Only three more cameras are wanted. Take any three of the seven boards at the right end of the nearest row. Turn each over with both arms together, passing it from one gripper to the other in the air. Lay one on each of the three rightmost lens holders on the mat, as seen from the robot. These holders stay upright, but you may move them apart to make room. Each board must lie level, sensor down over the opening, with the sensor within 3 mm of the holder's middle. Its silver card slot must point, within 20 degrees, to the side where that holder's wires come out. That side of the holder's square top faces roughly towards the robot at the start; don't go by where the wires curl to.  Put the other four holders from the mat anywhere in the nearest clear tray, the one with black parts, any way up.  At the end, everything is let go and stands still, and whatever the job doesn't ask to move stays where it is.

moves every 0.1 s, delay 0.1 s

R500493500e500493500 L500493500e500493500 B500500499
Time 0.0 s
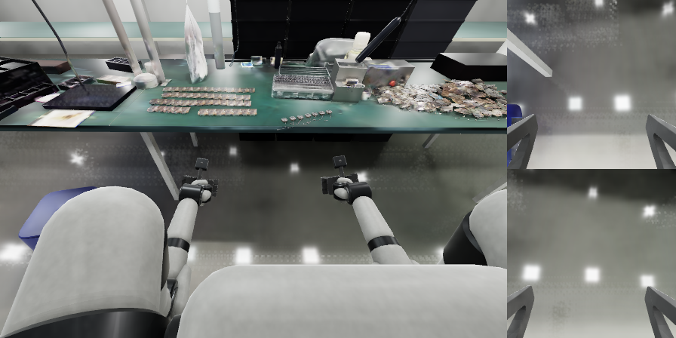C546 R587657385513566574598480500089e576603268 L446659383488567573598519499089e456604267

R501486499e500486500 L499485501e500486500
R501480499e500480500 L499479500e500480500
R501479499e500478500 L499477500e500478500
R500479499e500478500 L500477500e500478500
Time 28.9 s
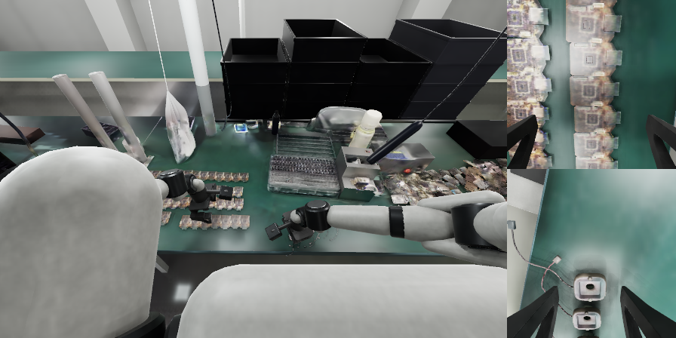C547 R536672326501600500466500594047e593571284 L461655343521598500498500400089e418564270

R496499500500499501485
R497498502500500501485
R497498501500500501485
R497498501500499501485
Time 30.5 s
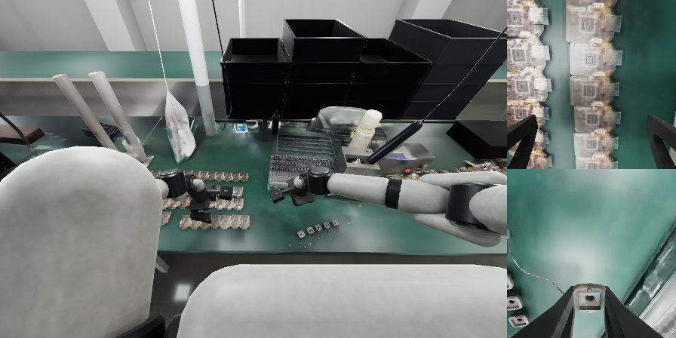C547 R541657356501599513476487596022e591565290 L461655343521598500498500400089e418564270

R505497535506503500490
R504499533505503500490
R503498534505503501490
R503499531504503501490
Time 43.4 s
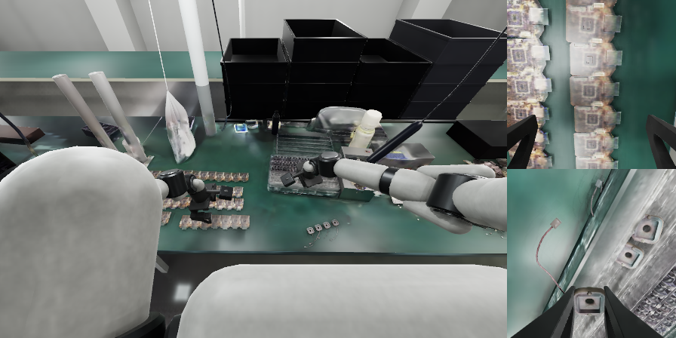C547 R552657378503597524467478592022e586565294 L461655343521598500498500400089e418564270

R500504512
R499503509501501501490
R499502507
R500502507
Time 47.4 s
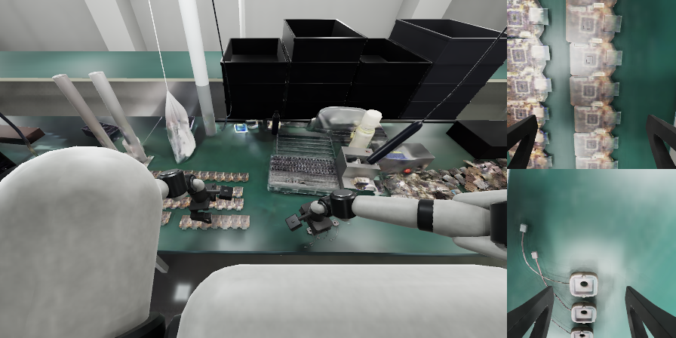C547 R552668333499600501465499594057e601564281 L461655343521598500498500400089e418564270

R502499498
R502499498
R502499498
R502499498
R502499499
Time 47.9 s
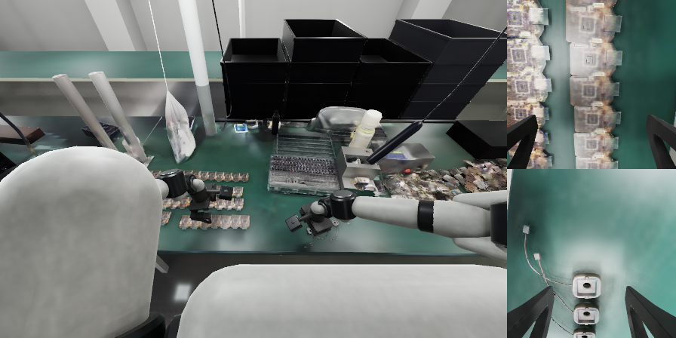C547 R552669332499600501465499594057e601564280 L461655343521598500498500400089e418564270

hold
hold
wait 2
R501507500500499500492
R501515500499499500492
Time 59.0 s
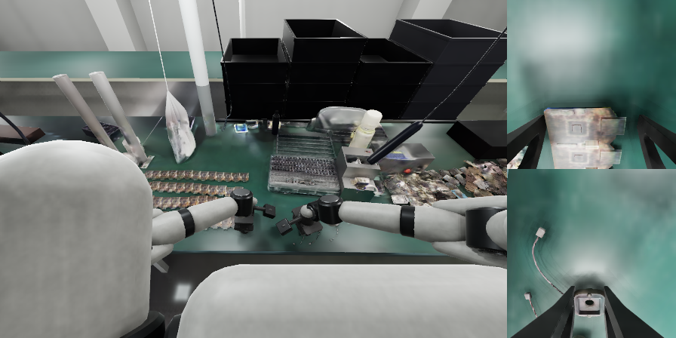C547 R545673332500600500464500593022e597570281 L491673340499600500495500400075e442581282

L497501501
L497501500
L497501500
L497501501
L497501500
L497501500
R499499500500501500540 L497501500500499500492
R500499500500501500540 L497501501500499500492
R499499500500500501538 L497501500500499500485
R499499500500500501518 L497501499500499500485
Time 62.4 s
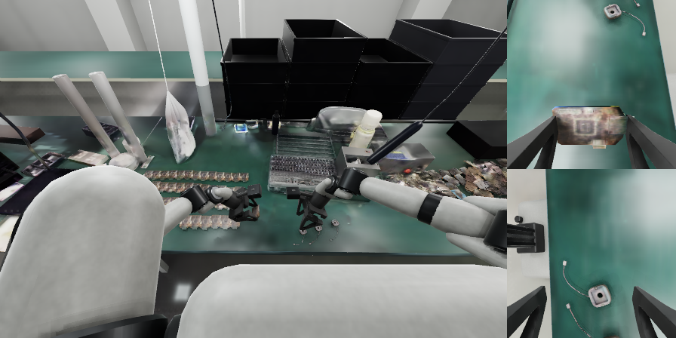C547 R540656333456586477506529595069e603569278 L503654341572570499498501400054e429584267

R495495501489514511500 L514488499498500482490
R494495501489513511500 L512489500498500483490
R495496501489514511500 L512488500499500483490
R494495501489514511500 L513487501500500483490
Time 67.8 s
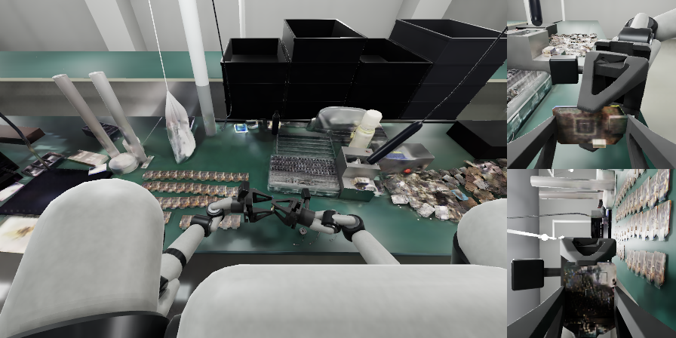C547 R515643343409500541500600500036e582604252 L517642342600500500500499400054e448599266

R500499500500500500490
R500499500500500500495
R500499500500500500492 L500500501500500500522
R500499500500500500492 L500499500500500500523
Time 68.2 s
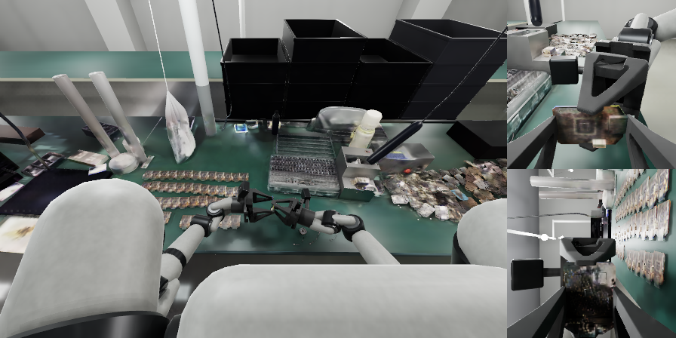C547 R515643343409500541500600500035e582604252 L517642342600500500500499400057e448599266

R500499500500500500492 L501499499500500500517
L501497500
L500498501
L501498501
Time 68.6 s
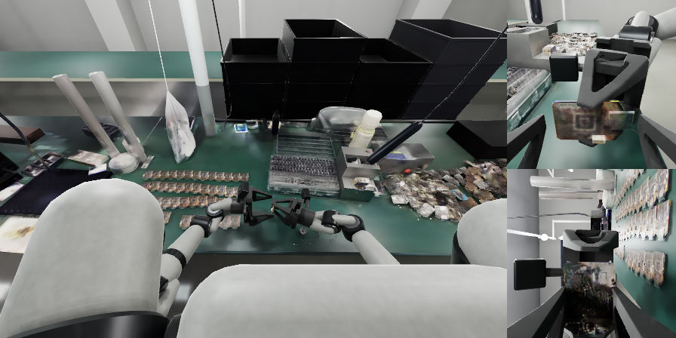C547 R515643343409500541500600500035e582604252 L517643341600501500500498400075e448599266

L501498500
R514499499500499499490 L488500499500500502500
R528500499500499497490 L476501500501500504500
R537504497502498489490 L473505499500501511500
R535505496504497484490 L475506500500501516500
R529505493504495481490 L481506502501501519500
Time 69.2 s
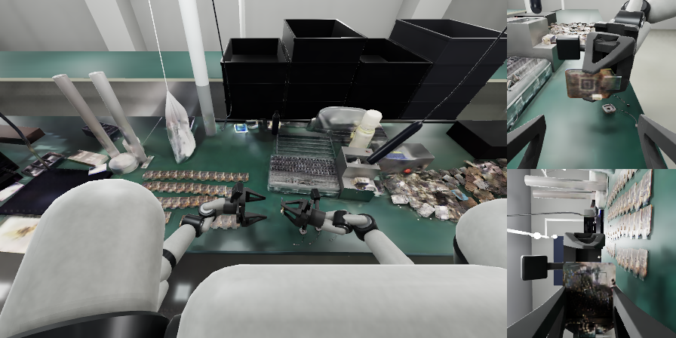C547 R525644342409506540508600502035e587602251 L509644341600510500500499400075e443597265

R528509492503495480490 L486508499501501519500
R527509492503496480490 L487510498501501518500
R527510491502496480490 L486509499501501519500
R527510491502496480490 L486508500500501519500
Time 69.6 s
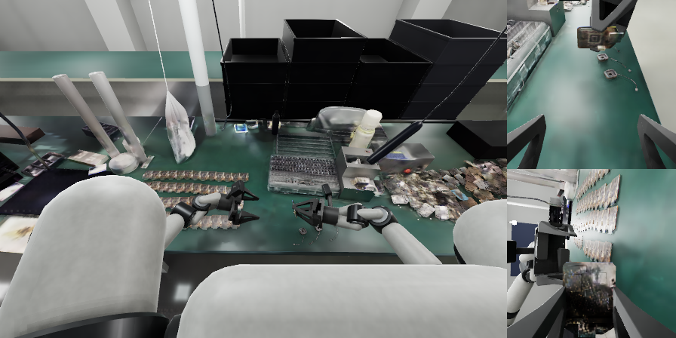C547 R535646340411528536533594509035e595597249 L504648341594535500499500400075e434591265

R527510491503496480490 L487506501501501519500
R527509492503496481490 L486507501501501519500
R528509492503496481490 L487507500501501518500
R529508493504496480490 L486508501501500518500
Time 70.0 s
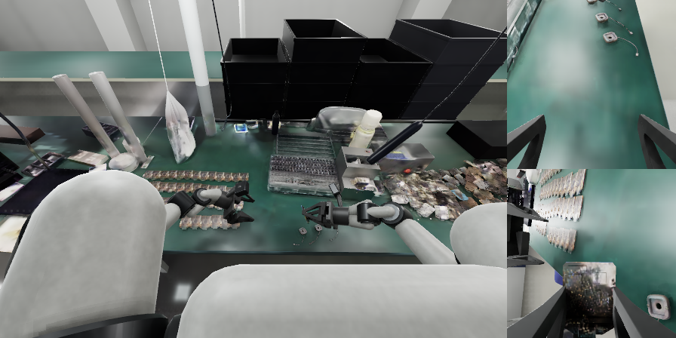C547 R545650337419548533555582515035e601593247 L499651341582557499498500400075e428584266

R528508493504496480490 L487507501501501519500
R527508492503496480490 L487506501501501519500
R528508493503496480490 L487505502502501518500
R529507494504496480490 L486506502502500518500
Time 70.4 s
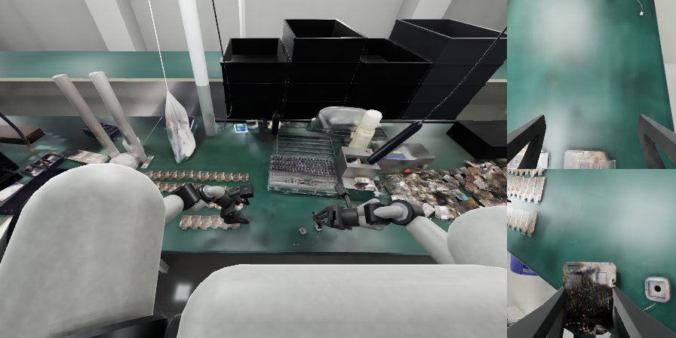C547 R555653334432566531573564523035e606589245 L494655341564576498497500400075e425579268

R529507494504497480490 L487506502501500519500
R528507493504497481490 L488505502501501518500
R528506494504496481490 L488503503501501518500
R529506494504496480490 L490504502501501518500
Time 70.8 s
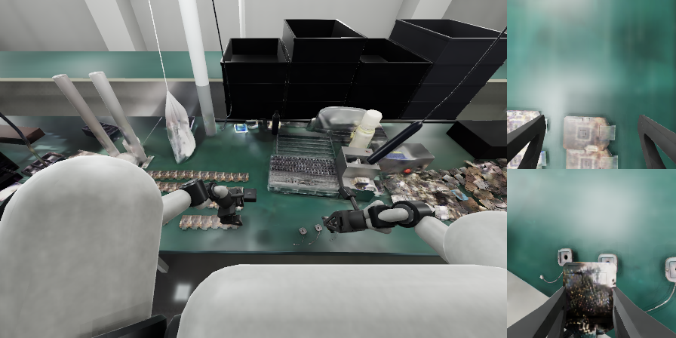C547 R566656331450581531586542529035e610585243 L488659341542591500497501400075e425576271

R529505495505496481490 L493503501501502517500
R527505496505497482490 L493504502500502516500
R525505495504497483490 L492505502500501515500
R517503497503498488490 L494504503500500511500
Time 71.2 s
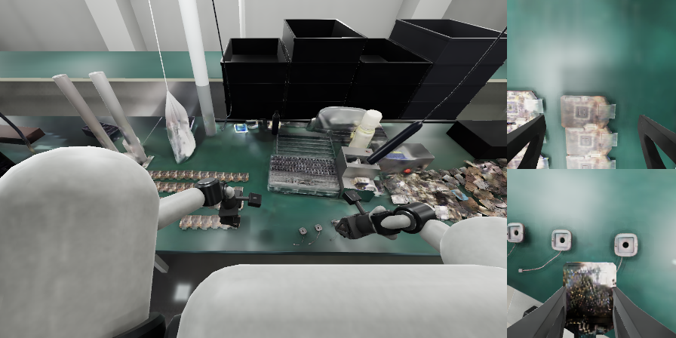C547 R577659329470589534592518536035e612581241 L484661341519598500495501400075e428574275

R510505502502498492490 L496507501500500508500
R505507506502499494490 L497508501500500507500
R503507507502499495490 L499508500499500506500
R505504509502500495490 L499506500499500505500
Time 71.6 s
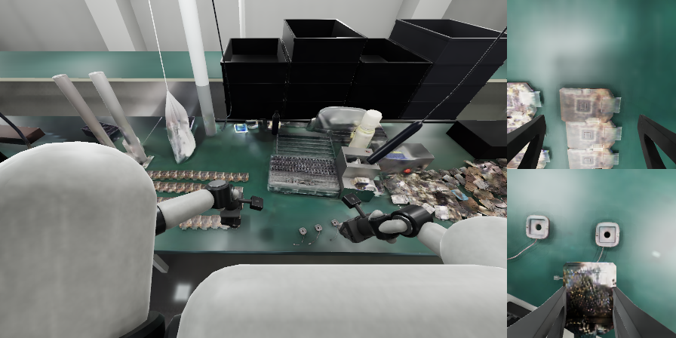C547 R580662328479591535592507539035e612581241 L482665341508600501495501400075e431575278

R504503509502500496490 L499505501500501504500
R504503508502500496490 L498506500500501504500
R504504506502500496490 L498506499500500504500
R503503506502500497490 L498505500500500504500
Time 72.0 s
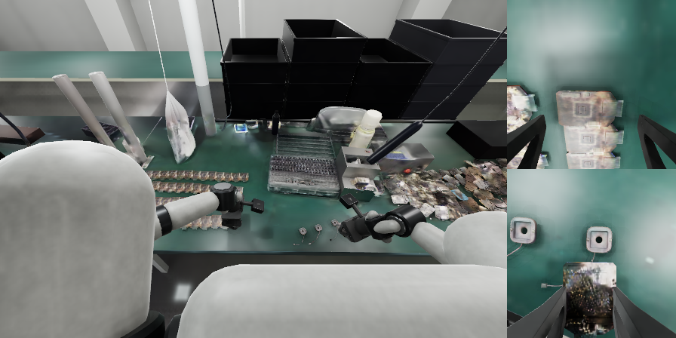C547 R581665330483592536592502539035e611582243 L482667341503600501495501400075e433576279

R502500506 L499502500
R502498505
R501497504
R501498503
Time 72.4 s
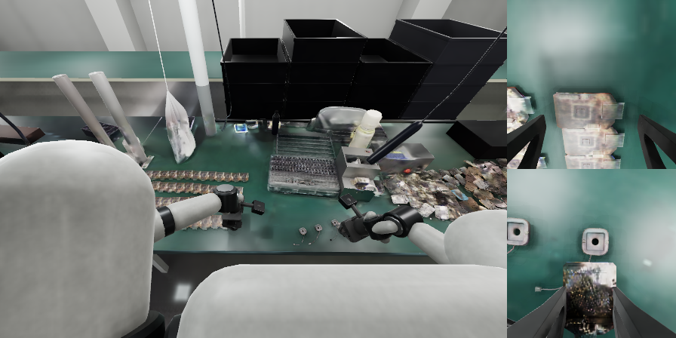C547 R582665331484592536592500540035e611583243 L482669341501600501494501400075e434577280

R501498503
R501498503
R501498502
R501498502
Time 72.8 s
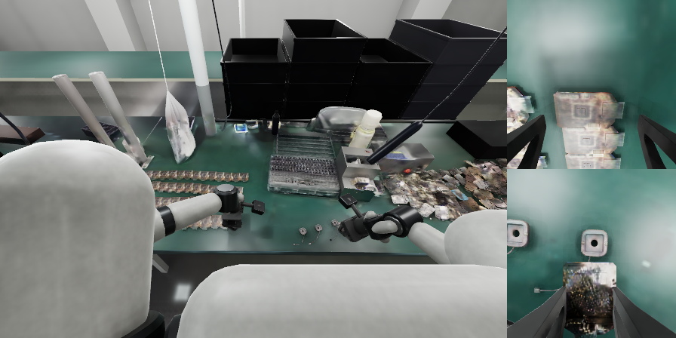C547 R582665331484592537592500540035e611583244 L482668341500600501494501400075e434577280

hold
hold
hold
hold
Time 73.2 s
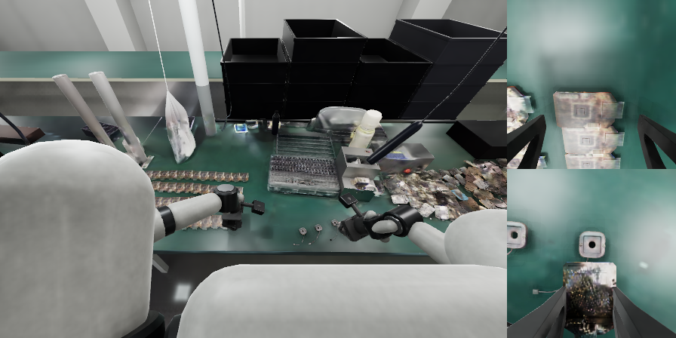C547 R582665332485592537592499539035e610583244 L482669341500600501494501400075e435577280

R498503505 L500502501
R497505510 L500504501
R495504512500501500490 L500504501500501500500
R495501511 L501503502
R496501508 L501503501
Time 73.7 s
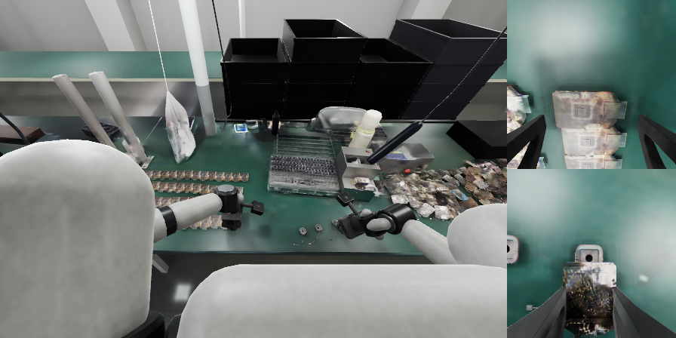C547 R581667335486591538592498539035e608585246 L481670342498600500495500400075e435577280

R498503505 L502503501
R498503505 L502503501500501499500
R497503505 L502503501
R498502504499501501490 L502503500
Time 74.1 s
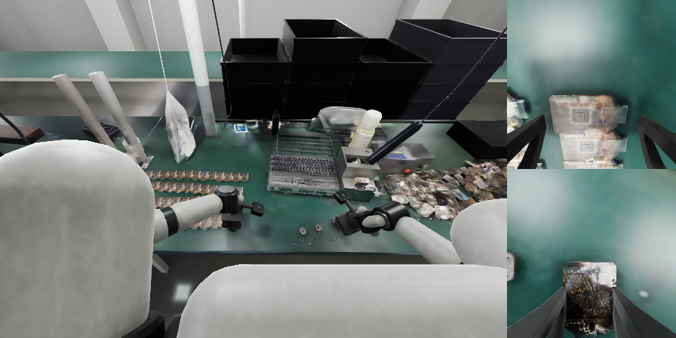C547 R580669338486591539592498538035e607587249 L481671341498600500494500400075e436578280

R498500501 L502502500
hold
hold
hold
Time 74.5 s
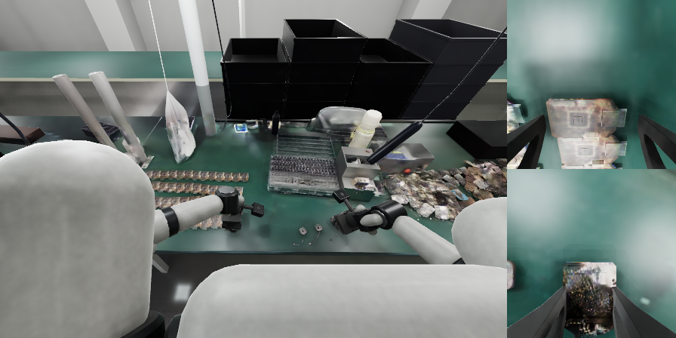C547 R580669339486591539593498538035e606587250 L481672341498600499494499400075e436578280

hold
hold
L500498502
L500498501
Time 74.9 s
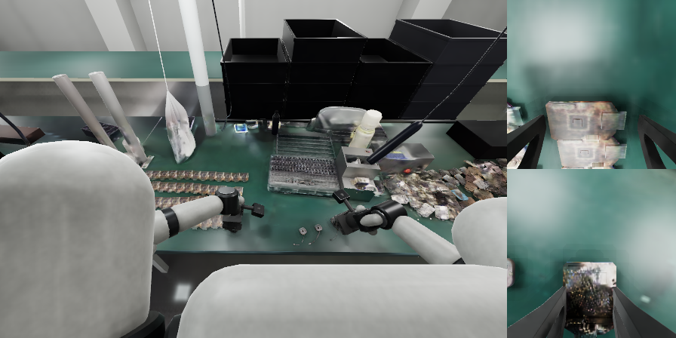C547 R580669339486591538593498538035e606587250 L481672341499600500493499400075e436578280

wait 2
R499501502500500500508 L500500501
R497503504 L500501502
R497503507 L500502503
R497502506 L501501502
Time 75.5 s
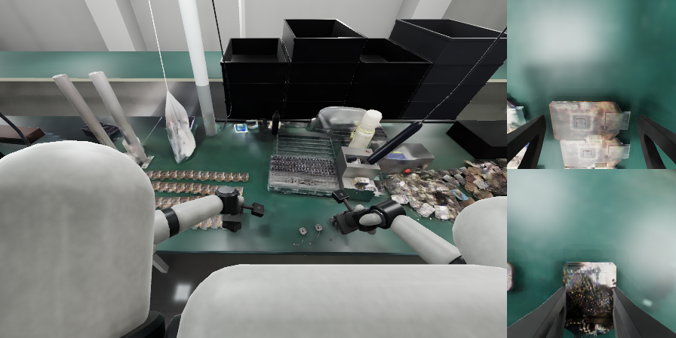C547 R579670340486592538593499537035e605588250 L481673342499600500493500400075e437578280

R499500504
R499499502
hold
hold
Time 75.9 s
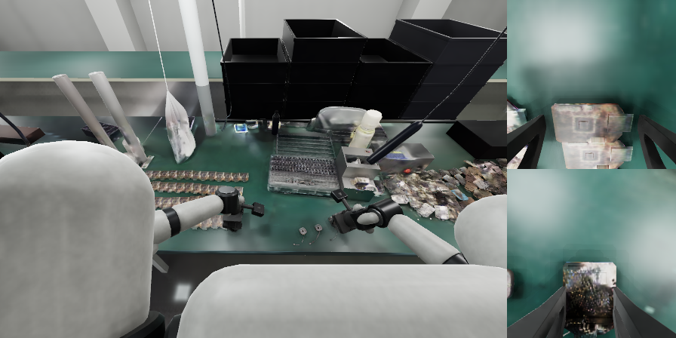C547 R579671341486592538593499537035e604588251 L481673342499600500493500400075e437579281

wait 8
R500499501500500500535 L500499500500501500492
R500499501500500500535 L500499500500501500492
R500498500500500500523 L500499500500500500485
R500499500500500500505 L499499500500500500485
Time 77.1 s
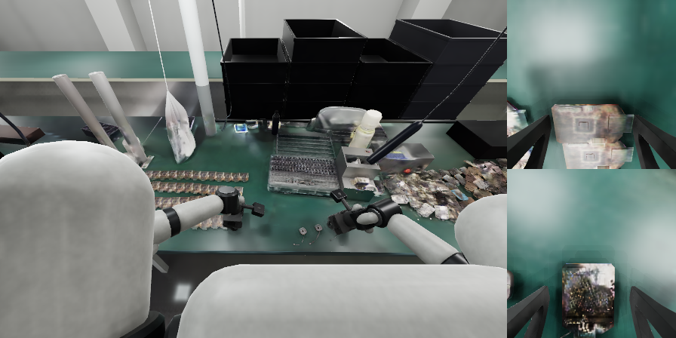C547 R579671341486592538593499537066e604589252 L481673342499600500493500400065e437579281

L499499500500500500485
L499499500500500500485
L499499500500500500485
L500499500500500500492
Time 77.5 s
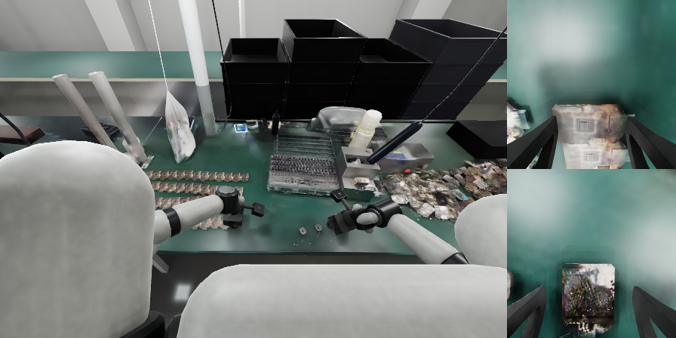C547 R579671341486592538593499537068e604589252 L481673342499600500493500400054e437579281

L500499500500500500492
R500497500 L500495500500500500492
R500495500 L500491500
R501492499 L501483499499500495490
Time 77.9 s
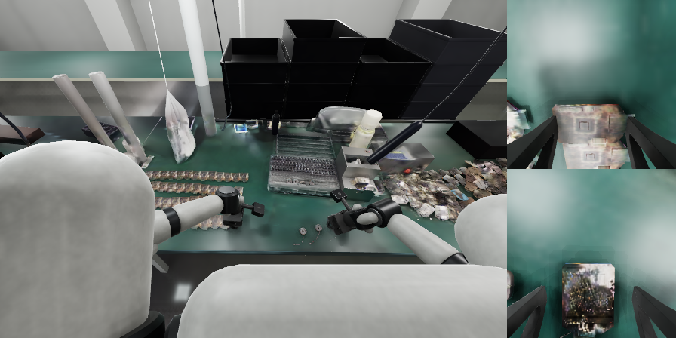C547 R579671341486592538593499537068e604588252 L481673342499600500493500400054e436578280

R500489499 L502475500499500490490
R502493498 L502474500499499485490
R503497498 L505477498499499483490
R501489497498501505500 L510483495498499482490
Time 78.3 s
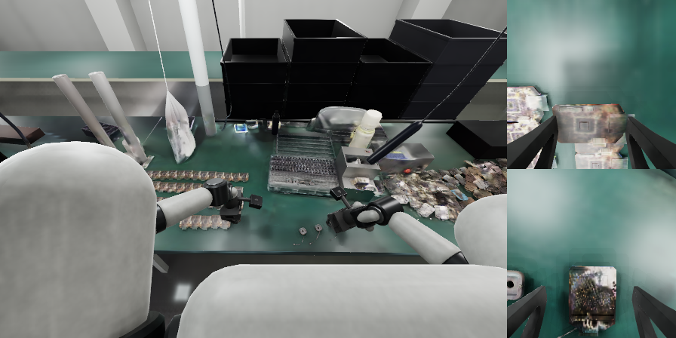C547 R578668341485591538592499538068e605588251 L483664344515599500493501400054e431575278

R500477498497502510500 L513487494498499481490
R496473499496503515500 L516489496499499481490
R489476498496504518500 L517491495498499481490
R481484495495504519500 L518492495498500481490
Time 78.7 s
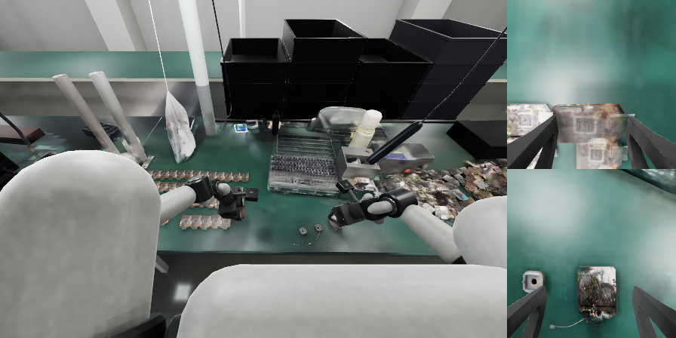C547 R576659342472589537593515535068e607586251 L488659343540591499495502400054e426575273

R477490494494503520500 L517492496498499481490
R474492497495503520500 L515492497498499481490
R475493499495504520500 L516493496498499481490
R474493499495505521500 L517492497498499481490
